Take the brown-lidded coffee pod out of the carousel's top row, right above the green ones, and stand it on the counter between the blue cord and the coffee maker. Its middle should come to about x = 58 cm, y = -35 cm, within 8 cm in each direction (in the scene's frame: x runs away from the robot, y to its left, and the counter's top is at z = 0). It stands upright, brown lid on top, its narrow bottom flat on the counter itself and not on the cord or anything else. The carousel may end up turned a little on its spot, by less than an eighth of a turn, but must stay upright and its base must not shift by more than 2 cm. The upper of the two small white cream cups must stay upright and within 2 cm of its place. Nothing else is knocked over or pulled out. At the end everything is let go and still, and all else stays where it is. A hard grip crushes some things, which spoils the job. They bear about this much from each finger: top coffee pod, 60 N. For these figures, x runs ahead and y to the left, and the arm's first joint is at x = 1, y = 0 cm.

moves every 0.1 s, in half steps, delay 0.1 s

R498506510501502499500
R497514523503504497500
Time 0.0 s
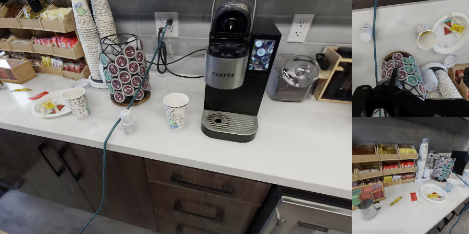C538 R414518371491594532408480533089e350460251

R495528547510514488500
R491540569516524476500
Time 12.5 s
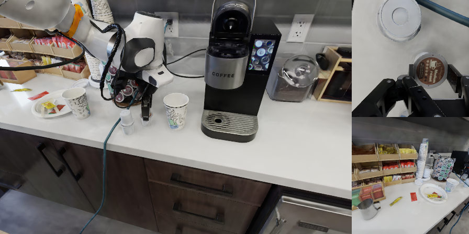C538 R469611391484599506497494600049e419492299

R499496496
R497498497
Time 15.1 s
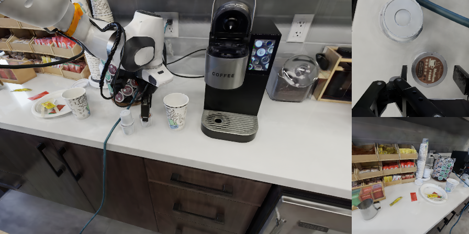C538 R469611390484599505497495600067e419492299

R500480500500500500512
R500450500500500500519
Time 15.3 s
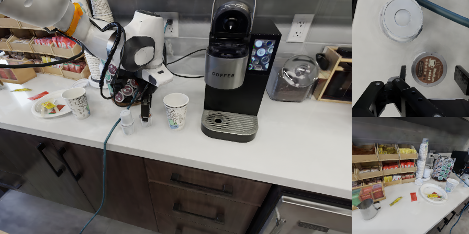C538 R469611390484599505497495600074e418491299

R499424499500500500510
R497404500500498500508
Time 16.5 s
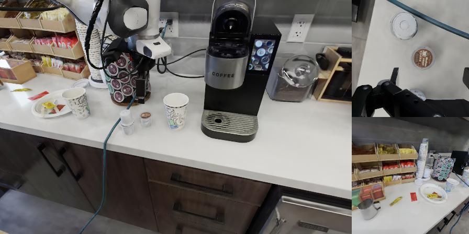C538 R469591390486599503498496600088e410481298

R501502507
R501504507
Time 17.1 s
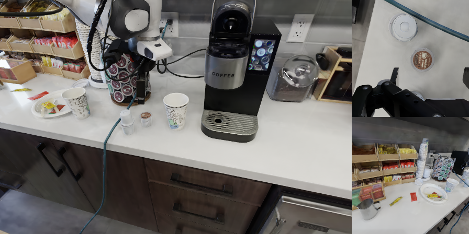C538 R468591390484599505497495600088e411482297

R504498504
hold
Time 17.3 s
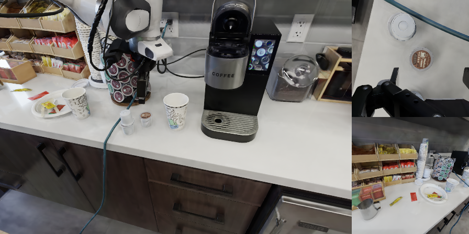C538 R468591390484599505497494600088e412482297

hold
hold
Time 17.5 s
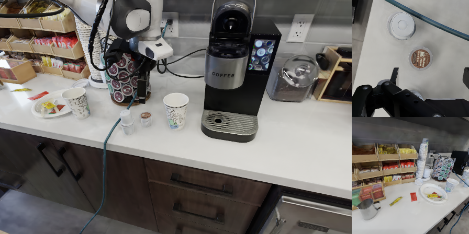C538 R469591390484599505497494600088e412483297

hold
hold
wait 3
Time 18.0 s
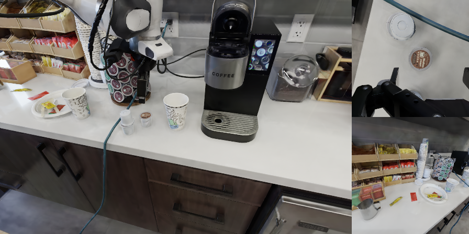C538 R468591391483598505497494600088e412483297

hold
hold
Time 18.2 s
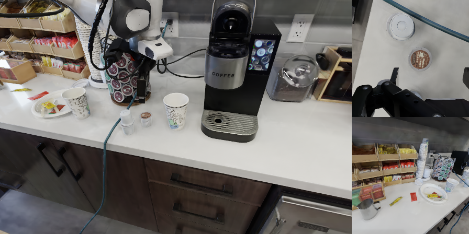C538 R468591391483598505497494600088e412483297

hold
hold
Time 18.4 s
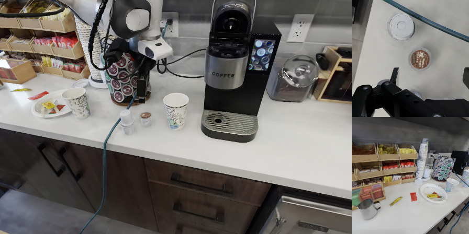C538 R468591391483598505497494600088e412483297

hold
hold
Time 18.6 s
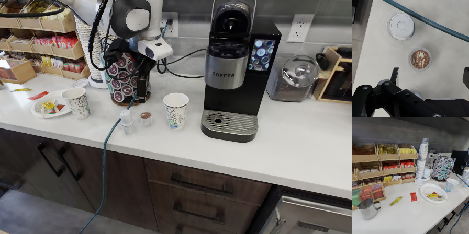C538 R468591391483598505497494600088e412483297

done
